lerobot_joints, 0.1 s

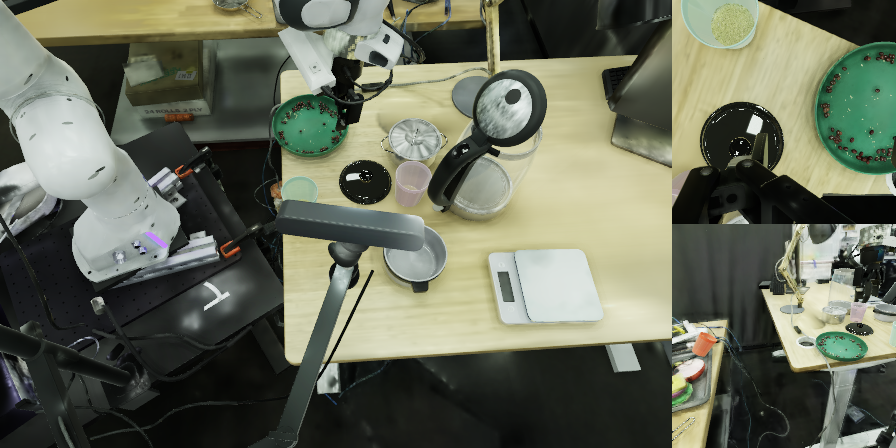R joints -3 -5 -9 -137 3 122 -6, 425 -84 173, -17 8 -98, 14 99 5, 89. Camera 108 -578 836, 26 38 -89, 83 -55 1
{"j1.pos": -2.9, "j2.pos": -5.0, "j3.pos": -9.4, "j4.pos": -137.2, "j5.pos": 2.7, "j6.pos": 121.9, "j7.pos": -5.8, "grip.pos": 100}

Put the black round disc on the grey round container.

{"j1.pos": -4.8, "j2.pos": -1.6, "j3.pos": -11.3, "j4.pos": -136.3, "j5.pos": 1.4, "j6.pos": 125.6, "j7.pos": -7.3, "grip.pos": 100}
